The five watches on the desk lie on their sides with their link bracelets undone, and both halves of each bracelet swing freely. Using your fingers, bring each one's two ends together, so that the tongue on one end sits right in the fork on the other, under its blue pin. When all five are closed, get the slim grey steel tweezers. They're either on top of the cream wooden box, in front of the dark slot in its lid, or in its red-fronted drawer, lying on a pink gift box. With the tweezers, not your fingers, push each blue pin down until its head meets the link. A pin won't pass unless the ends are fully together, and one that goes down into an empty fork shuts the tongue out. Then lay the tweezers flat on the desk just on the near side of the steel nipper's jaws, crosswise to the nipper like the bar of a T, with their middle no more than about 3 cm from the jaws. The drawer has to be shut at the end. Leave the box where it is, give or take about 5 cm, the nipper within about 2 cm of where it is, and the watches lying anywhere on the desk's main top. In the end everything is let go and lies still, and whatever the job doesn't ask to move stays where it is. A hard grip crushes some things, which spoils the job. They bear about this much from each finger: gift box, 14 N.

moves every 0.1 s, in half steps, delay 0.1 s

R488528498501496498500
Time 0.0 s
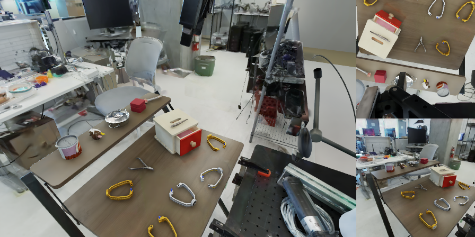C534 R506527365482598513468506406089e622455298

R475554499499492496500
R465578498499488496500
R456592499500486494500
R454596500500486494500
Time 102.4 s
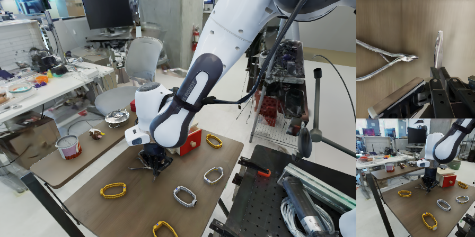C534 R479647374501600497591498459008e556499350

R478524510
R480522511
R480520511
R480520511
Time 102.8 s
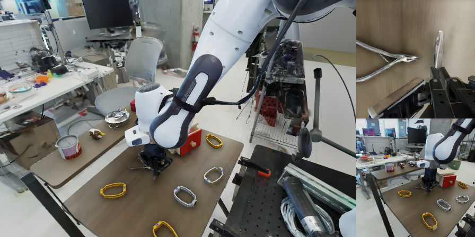C534 R479648374501600497591498459008e556500350

R483520507
R486516504
R491510501
R496502501
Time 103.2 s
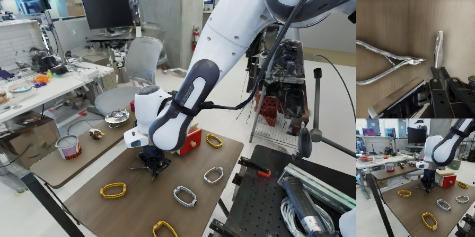C534 R476650375499600498591500459009e554502350

hold
R504496499
R504496499
R504496499
R504496499
R504496499
R504496499
R504496499
R504496499
R504496499500498500514
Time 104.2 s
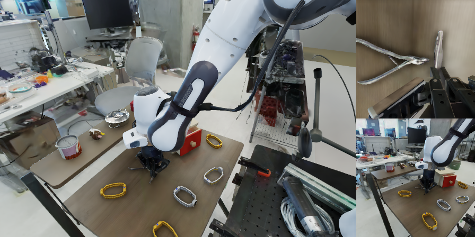C534 R476651375499600498591500459008e554503350

R504496499500498500510
R504496499500500500510
R504496499
R510492495499500497500
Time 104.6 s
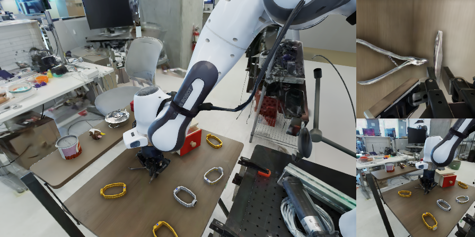C534 R476651375499600498592500460018e554503350

R516486490497500495500
R515462492
R513436493
R540420506503512499500
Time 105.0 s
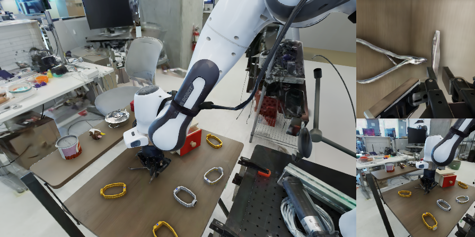C534 R476649375500600499592500460018e555501350

R569410515507522504500
R594432521510530507500
R607456527511534512500
R604476524511532512500
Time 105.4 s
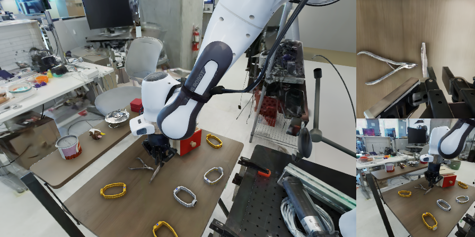C534 R484639380497600503588504453018e560491348

R600488522511532512500
R593492523512532514500
R585492522512532514500
R583490522512530514500
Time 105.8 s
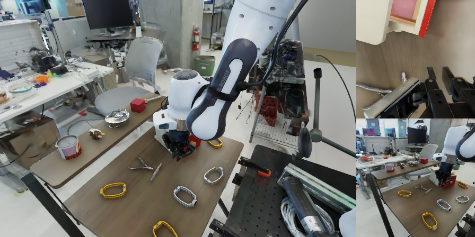C534 R501638386491599511579514440018e565484345

R580490520512530516500
R566488518509526513500
R565492520509526513500
R564492524508526515500
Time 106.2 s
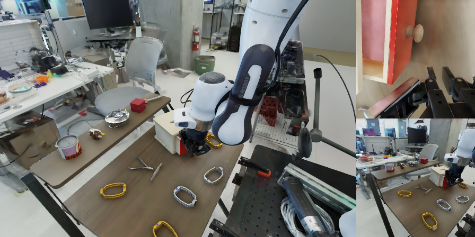C534 R512638390487598517570522432018e566482344

R555498525508524515500
R544506526507522513500
R519514520503516509500
R497520518503512505500
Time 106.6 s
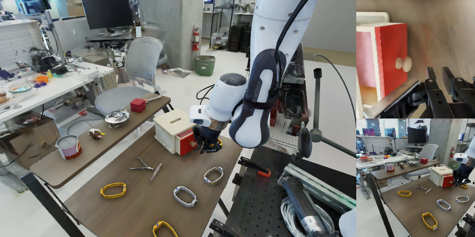C534 R522637395482596523562529427018e566482343

R482522517503508505500
R473520521505506506500
R463518532508504507500
R457518543510504509500
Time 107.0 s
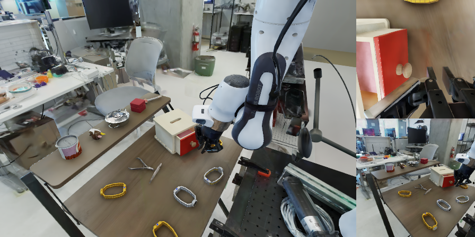C534 R522638396481595525559531426018e564483344

R453518550514504510500
R452520552514504510500
R456522547512504508500
R458522541508502507500
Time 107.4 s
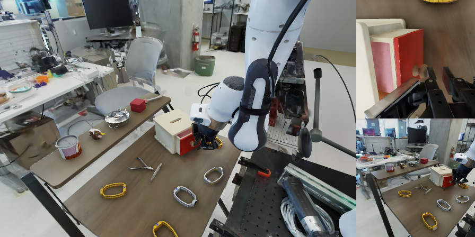C534 R518637401476592530557538427018e561486343

R462520536506502506500
R466518536505502506500
R469518532505504504500
R472516529505504504500
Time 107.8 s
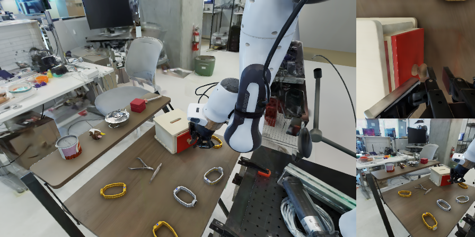C534 R515638405474591533557542429018e558489344

R473518527503504503500
R471518525
R473518525
R477518520
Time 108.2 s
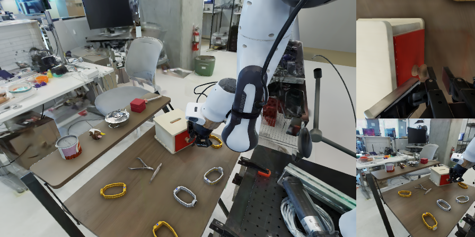C534 R513638407474590534556543430018e558490344

R480518517
R483518514
R486518512
R486518510
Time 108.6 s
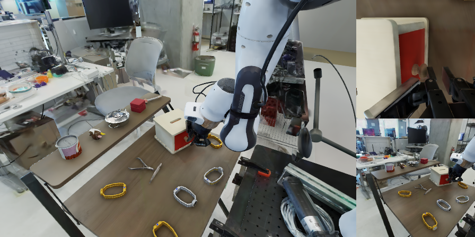C534 R512638408473590534557544430018e557491344

R486518510
R489518509
R492514506
R493510502
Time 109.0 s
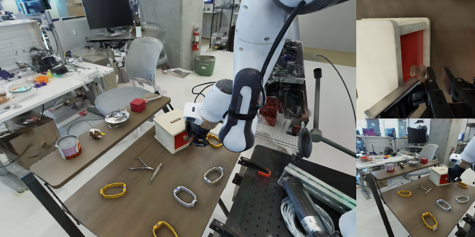C534 R511640410473590535555544429018e556493345

R496504499
hold
R501496498
R503494499
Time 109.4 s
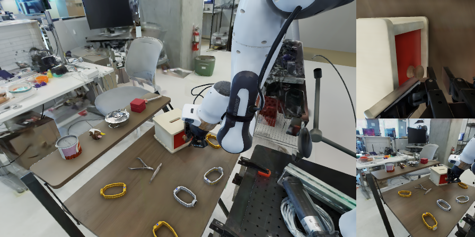C534 R510641410474590535555544429018e556494345

R503494499
R503494499
R503494499
R503494499
R503494499
R501494498
R501494498
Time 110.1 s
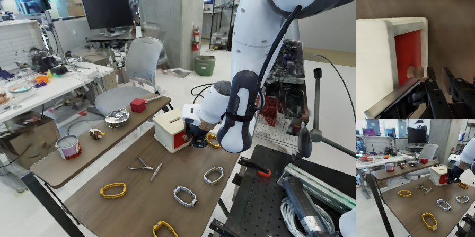C534 R510641410474590535555543428018e556494346

R501496496
R503498497
R503498497
R503500497
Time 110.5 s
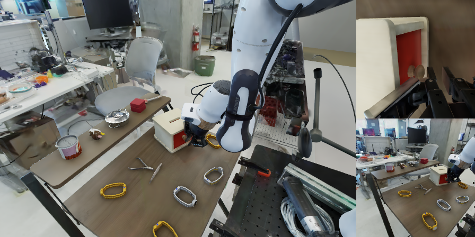C534 R510640410474590535555544428018e556493345

R504500495
R504500495
R503500497
R508500488
R515500479
R530480463
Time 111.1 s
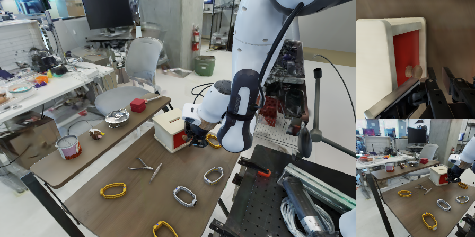C534 R511640409474590534555543428018e557493345

R542460452
R541428454493498496540
R538402459485500489540
R530384472477500480540
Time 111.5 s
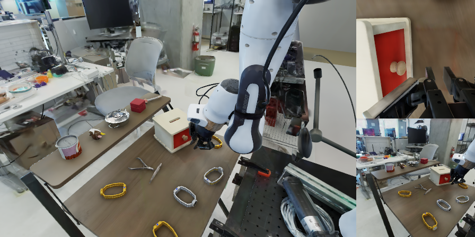C534 R516637403476592531556539427026e561487343

R524378484471502478540
R521398498480504483540
R525406499478502483540
R522420490473500479531
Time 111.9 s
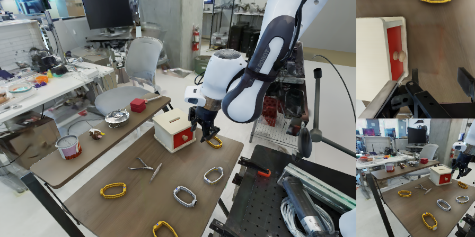C534 R519621400486597519559524423063e580472343

R512430483470500480522
R500430487472502483512
R494444494479502487500
R490458499484502491500
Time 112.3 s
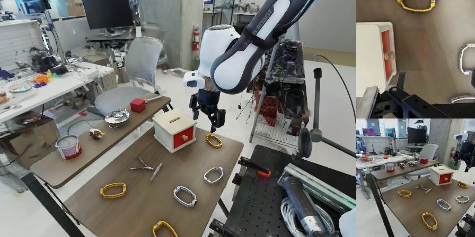C534 R523610397497600506562506422089e590466339

R487480502489504496500
R486494506492504500500
R485502508495504503500
R484504510497504503500
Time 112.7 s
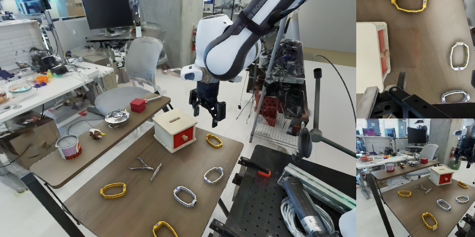C534 R524605396502600501563500422089e591465336

R482504509497504503500
R482504509497506503500
R482504509497504503500
R485508508
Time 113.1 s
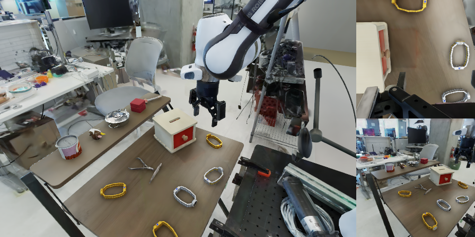C534 R523605397501600501562500421089e591465337

R488510505
R493508502
R496506499
hold
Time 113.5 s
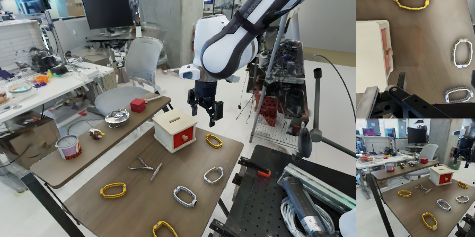C534 R522606398500600499561499421089e590466338

hold
R501496498
R501496498
R503496499
R503496499
R502496501
R502496501
R502496501
R504496501
R504496501
R504496501
R504498499
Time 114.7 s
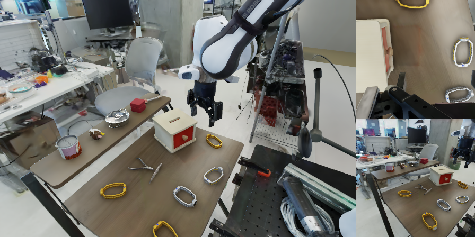C534 R521606398500600499561499421089e590466339

R504500499
R505502497
R505502497
R505502497
R503502497
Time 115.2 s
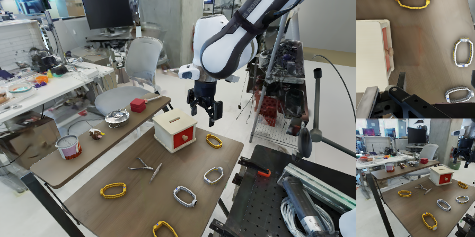C534 R521606398500600500561500421089e590466338

hold
hold
hold
hold
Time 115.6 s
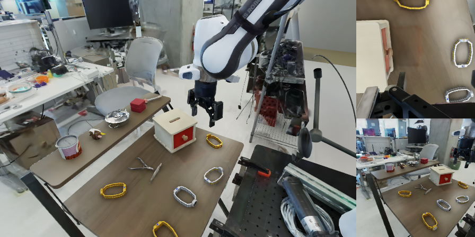C534 R522606398500600500561499421089e590466338

done
